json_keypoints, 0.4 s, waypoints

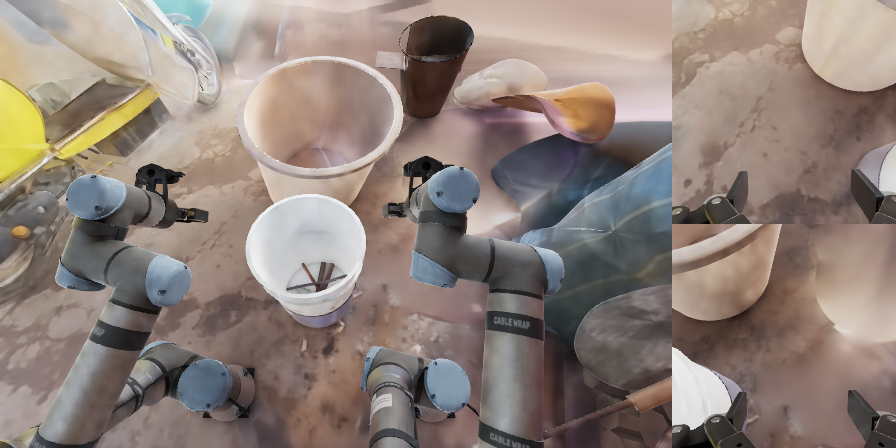R 372 -220 420, 48 3 -88, 1 -100 -2, 87. L 370 362 411, 47 0 -88, -1 -100 0, 88. Camera -88 -49 1058, 56 2 -83, 0 -100 -2
{"right": {"points": [315.1, -222.8, 525.3, 372.0, -166.1, 421.3, 372.8, -273.5, 418.6]}, "left": {"points": [314.4, 361.8, 516.8, 369.7, 307.7, 410.4, 371.2, 415.3, 410.9]}}

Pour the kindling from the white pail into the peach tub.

{"right": {"points": [309.7, -203.0, 538.2, 368.2, -143.8, 436.4, 353.1, -249.3, 423.1]}, "left": {"points": [316.3, 372.5, 507.2, 376.8, 313.4, 406.4, 369.1, 420.3, 396.7]}}
